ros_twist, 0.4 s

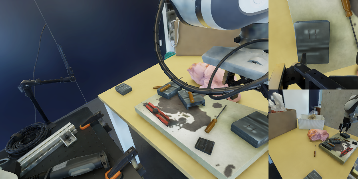R 656 -274 99, 3 -1 -100, 29 96 0, 87. Camera 294 -361 377, 39 78 -49, 81 -55 -22

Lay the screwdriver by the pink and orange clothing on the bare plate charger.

twist: {linear: {x: 0.016, y: 0.145, z: 0.000}, angular: {x: 0.01, y: 0.00, z: -0.18}}
gripper: {position: 0.087}
